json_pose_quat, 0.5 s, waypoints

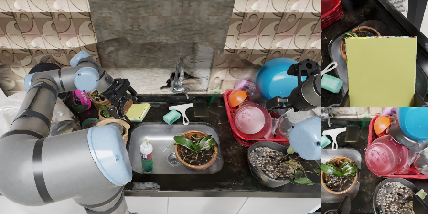R 364 -359 413, 47 2 -88, 3 -100 -1, 88. L 493 164 254, -10 -57 -81, -86 45 -22, 81. Camera -155 46 957, 70 0 -72, 1 -100 0
{"right": {"position": [0.364, -0.359, 0.413], "rotation": [0.008, -0.970, -0.012, -0.241], "gripper": 0.088}, "left": {"position": [0.493, 0.164, 0.254], "rotation": [0.190, 0.465, -0.831, 0.237], "gripper": 0.081}}

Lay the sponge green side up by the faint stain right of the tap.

{"left": {"position": [0.370, 0.118, 0.352], "rotation": [0.145, 0.456, -0.716, 0.509], "gripper": 0.041}}
